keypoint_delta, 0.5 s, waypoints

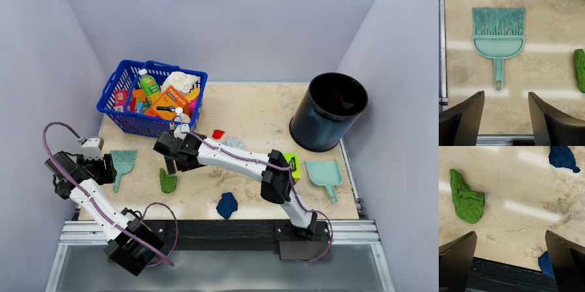R -114 832 377, -14 88 45, 96 1 28, 88. L -402 819 344, -1 72 69, 100 -1 3, 55. Camera 978, 1 88 48, 100 -1 0

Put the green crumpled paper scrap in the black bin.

R444539473494496504501495509 L502483502506495504497495506
